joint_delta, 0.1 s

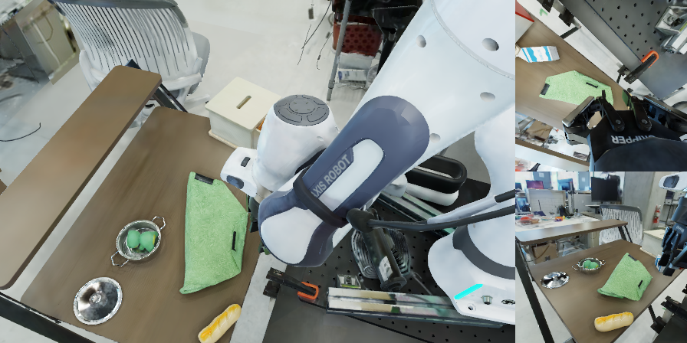R joints 72 9 -48 -158 46 170 -64, 391 110 126, 12 8 -99, -69 72 -3, 43. Camera 268 421 794, 23 -55 -80, -93 -38 0

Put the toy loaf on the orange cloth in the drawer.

R551585522606389400585501
